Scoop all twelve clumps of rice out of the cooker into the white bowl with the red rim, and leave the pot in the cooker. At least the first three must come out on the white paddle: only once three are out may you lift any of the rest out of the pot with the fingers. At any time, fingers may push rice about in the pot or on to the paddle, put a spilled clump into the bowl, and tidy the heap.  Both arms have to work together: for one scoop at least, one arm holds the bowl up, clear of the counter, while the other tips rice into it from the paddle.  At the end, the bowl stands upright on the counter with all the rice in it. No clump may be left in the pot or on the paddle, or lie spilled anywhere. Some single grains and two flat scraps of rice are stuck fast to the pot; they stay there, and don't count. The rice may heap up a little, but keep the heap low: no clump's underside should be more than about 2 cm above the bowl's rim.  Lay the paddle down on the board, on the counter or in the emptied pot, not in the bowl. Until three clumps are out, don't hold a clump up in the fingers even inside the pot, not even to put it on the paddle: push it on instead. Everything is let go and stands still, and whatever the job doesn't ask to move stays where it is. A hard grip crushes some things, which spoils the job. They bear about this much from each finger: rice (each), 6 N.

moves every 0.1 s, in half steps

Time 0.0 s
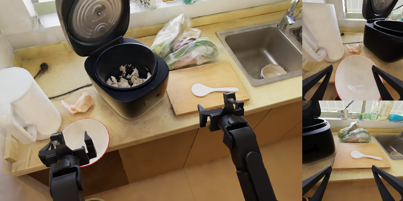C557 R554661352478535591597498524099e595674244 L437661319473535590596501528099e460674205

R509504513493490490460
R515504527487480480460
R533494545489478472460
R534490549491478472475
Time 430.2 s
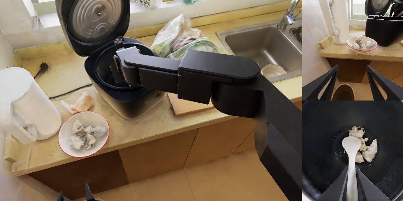C557 R479658377488592537593497537016e549594327 L444675284467524591594500534070e482664166

R515490515
R513492512
R515492513
R513492512
R513492512
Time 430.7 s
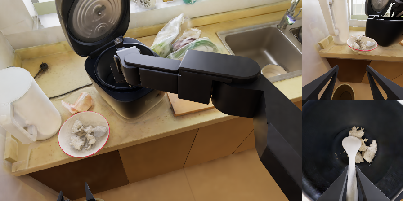C557 R479657377488592538593497537016e550594327 L444675284467524591594500534070e482664166

R514496510
R510496509
R505496506
R501496502
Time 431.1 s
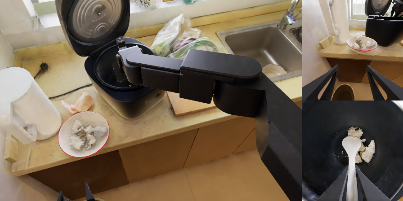C557 R481657378489592538593496536016e551593327 L444675284467524591594500534070e482664166

R499496502
R499496502
R499496502
R499496502
R499496502
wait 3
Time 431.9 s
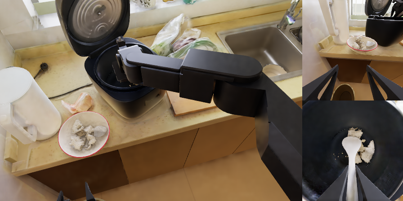C557 R481657378489591539593496536016e551593327 L444675284467524591594500534070e482664166

hold
R498502501500502500490
R495504503502506499490
R491504504502508499490
R486504504500506500490
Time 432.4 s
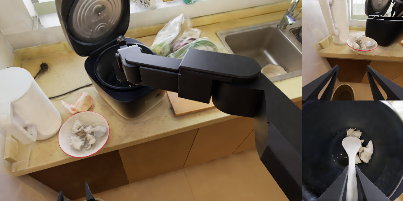C557 R481657379491591540594495533016e549593327 L444675284467524591594500534070e482664166

R486504504500506500490
R490506505500506500490
R500500500500500500490
R500500500
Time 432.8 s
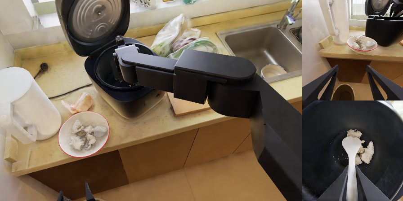C557 R480657380491591540595495531016e547593326 L444675284467524591594500534070e482664166

hold
hold
hold
R501502502501502502490
R503502505503502503490
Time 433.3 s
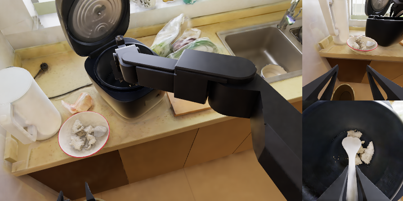C557 R480657380491591541595495531016e547593326 L444675284467524591594500534070e482664166

R503504505505500504490
R505506506505502504490
R506510502505502504490
R501512496505500504490
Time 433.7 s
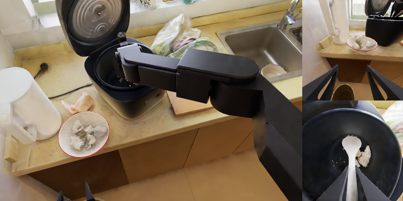C557 R481654383490587548595494530016e549593327 L444675284467524591594500534070e482664166

R496518491503498503490
R495524488501498502490
R497524489501500502490
R498524491501500504490
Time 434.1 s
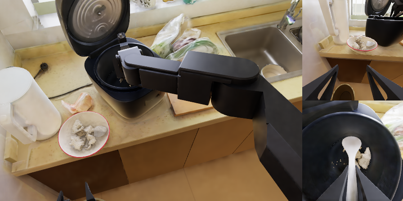C557 R481655384489585552595494530016e550595327 L444675284467524591594500534070e482664166

R498522493
R499522496498500501490
R498522499
R497524497499500502490
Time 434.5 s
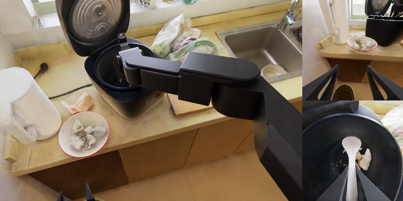C557 R481655385487584553595495531016e550595327 L444675284467524591594500534070e482664166

R497524495
R495524488
R495520488
R495518490
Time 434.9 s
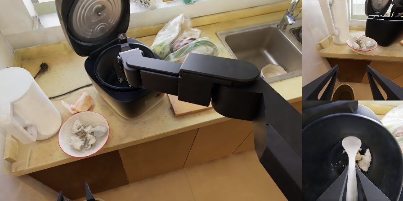C557 R481656385487583554595495531016e550596327 L444675284467524591594500534070e482664166

R495518490
R496514491
R493508494
R493500496
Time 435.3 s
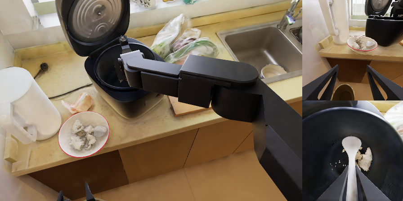C557 R481658385487584553595495530016e550597327 L444675284467524591594500534070e482664166

R493500496
R493500494
R495500496
R497500497
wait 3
R499494496502500501490
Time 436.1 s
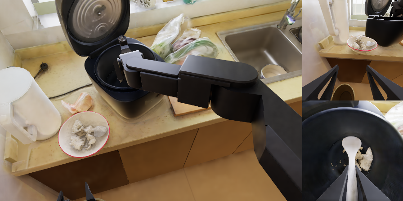C557 R481658384487584553595496530016e550597326 L444675284467524591594500534070e482664166

R500488492506500502490
R499480487502498501490
R504478485496498499490
R515478492
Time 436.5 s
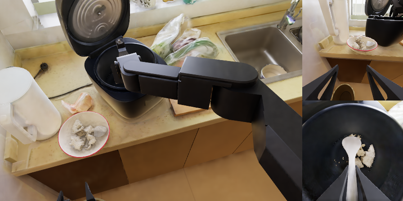C557 R479657380487585551595496531016e550597327 L444675284467524591594500534070e482664166

R520476495501502498490
R520476495499502498490
R517476499499500498490
R516480503
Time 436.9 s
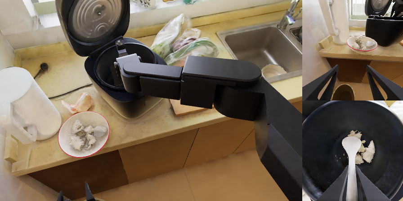C557 R479656376487586549595496531016e551596327 L444675284467524591594500534070e482664166

R517482505499502498490
R520484504493502496490
R517484507491502495490
R516484511493502496490
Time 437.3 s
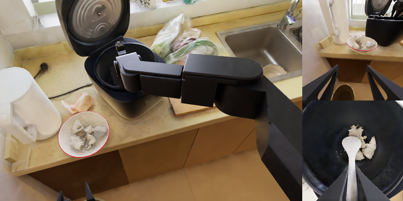C557 R480656373489590542595497532016e551595327 L444675284467524591594500534070e482664166

R515488513491502495490
R513490514488504492490
R511486520495504494490
R503480518
